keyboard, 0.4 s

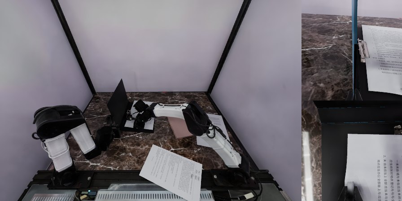R -117 659 484, -54 84 9, 14 -2 99, 8. L -235 617 462, 10 31 94, 99 -9 -8, 1. Camera 675, 0 65 76, 100 1 0

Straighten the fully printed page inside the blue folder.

R> s1 x8 L> x1
